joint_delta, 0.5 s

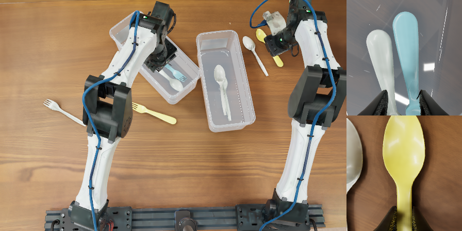R joints -9 147 127 -56 -8 -33, 545 -316 15, 25 10 -96, 41 -91 1, 13. L joints -22 143 128 -66 5 -61, 480 55 37, 10 -13 -99, 64 -75 16, 29. Camera 21 29 903, 31 0 -95, -2 -100 0

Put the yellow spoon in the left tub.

R504462519446510502487 L499474551452499495501
